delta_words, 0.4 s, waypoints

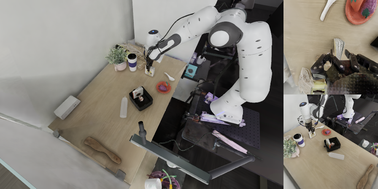R 76 800 792, 0 100 0, -39 0 -92, 56. Camera 887, 0 85 53, 100 0 0

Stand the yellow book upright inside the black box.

R up 2 near 2 tipaway 0 close 39
